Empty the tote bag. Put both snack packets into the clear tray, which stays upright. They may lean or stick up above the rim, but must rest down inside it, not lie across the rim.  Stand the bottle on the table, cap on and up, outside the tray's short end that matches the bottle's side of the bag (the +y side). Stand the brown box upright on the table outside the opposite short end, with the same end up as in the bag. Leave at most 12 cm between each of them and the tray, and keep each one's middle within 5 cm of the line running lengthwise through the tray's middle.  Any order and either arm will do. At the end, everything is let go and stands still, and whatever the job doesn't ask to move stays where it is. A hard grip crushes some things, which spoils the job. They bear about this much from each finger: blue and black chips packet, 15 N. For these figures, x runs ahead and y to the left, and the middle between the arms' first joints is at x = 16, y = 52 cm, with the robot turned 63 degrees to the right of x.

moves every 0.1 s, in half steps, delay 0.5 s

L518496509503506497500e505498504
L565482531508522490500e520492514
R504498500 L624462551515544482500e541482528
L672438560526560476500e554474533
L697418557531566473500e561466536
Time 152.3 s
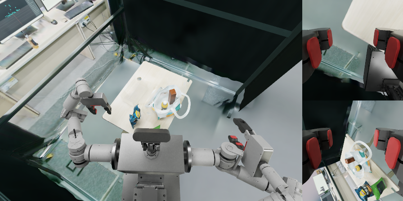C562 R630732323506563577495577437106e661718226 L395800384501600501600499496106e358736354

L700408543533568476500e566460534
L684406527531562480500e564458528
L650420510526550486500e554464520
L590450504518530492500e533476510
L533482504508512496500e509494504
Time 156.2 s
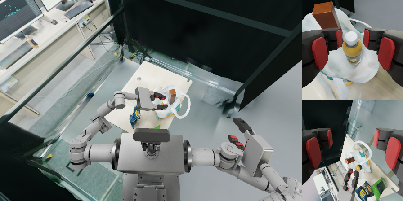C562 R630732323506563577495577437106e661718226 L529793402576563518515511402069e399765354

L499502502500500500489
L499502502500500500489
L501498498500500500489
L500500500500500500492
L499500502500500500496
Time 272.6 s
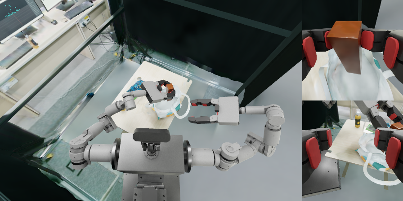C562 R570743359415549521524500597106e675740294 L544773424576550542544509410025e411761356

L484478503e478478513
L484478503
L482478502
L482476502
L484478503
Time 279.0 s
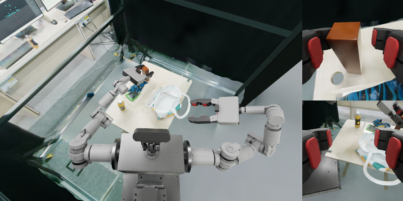C562 R570743359415549521524500597106e675740294 L491797494551550569574515434106e399757359

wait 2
L497488497
L494478493
L495476492
L495474492
L492474493
L492476493
L495476492
L495474492
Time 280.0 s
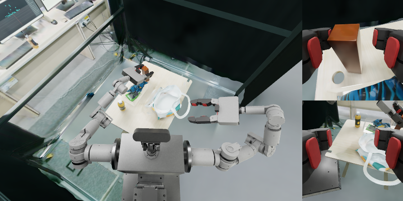C562 R570743359415549521524500597106e675740294 L490794493551550569574515434106e398756359

L494478493
L494478493
L495476492
L495474492
L492474493
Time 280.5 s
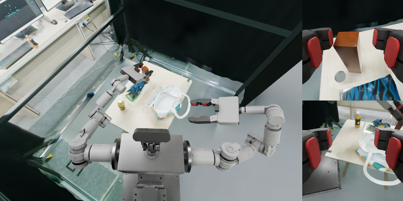C562 R570743359415549521524500597106e675740294 L489787491551550569574515434106e396755360

L492474493
L495476492
L496482494
L496480494
L494476493
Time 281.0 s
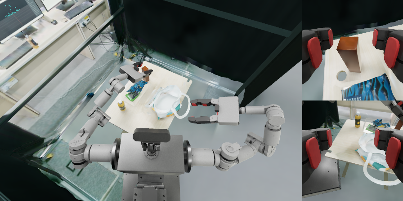C562 R570743359415549521524500597106e675740294 L488781489551551569574516434106e394754360

L492476493
L493474491
L495474492
L496482494
L499494497
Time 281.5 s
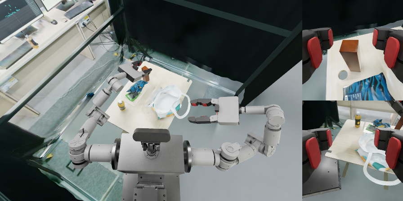C562 R570743359415549521524500597106e675740294 L486775487551551569574516434106e393752361

hold
hold
hold
hold
hold
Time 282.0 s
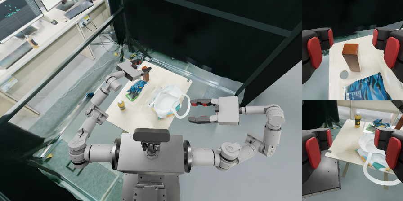C562 R570743359415549521524500597106e675740294 L485769485551550569574516434106e391750362

hold
hold
hold
hold
hold
